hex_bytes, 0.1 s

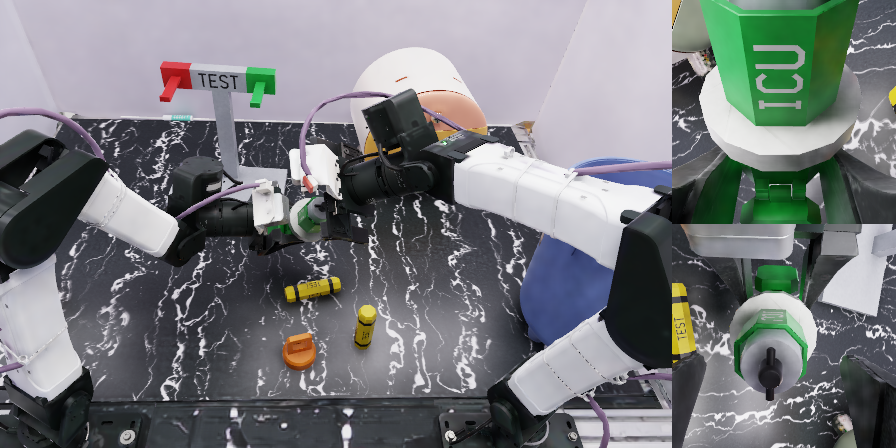R 9 523 535, -77 60 22, -15 -50 85, 85. L -28 611 577, 95 19 23, 12 47 -87, 46. Camera 708, 4 72 69, 100 -6 0

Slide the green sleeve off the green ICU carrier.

7E18008317F57F4810402800800800800800800992
